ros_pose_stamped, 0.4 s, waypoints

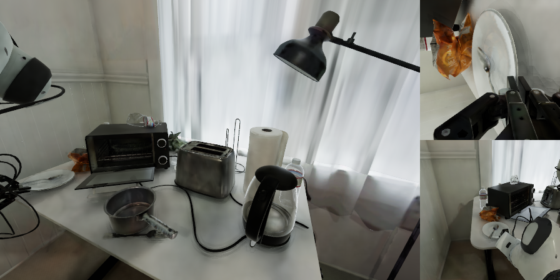R 331 548 28, 90 9 -42, -42 -4 -91, 4. Camera 47 -302 460, 89 31 -34, 34 -94 4
pose: {position: {x: 0.3313, y: 0.5482, z: 0.0281}, orientation: {x: -0.624, y: 0.568, z: -0.360, w: 0.398}}
gripper: {position: 0.0043}

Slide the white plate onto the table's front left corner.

pose: {position: {x: 0.3311, y: 0.5468, z: 0.0293}, orientation: {x: -0.626, y: 0.567, z: -0.358, w: 0.399}}
gripper: {position: 0.0165}
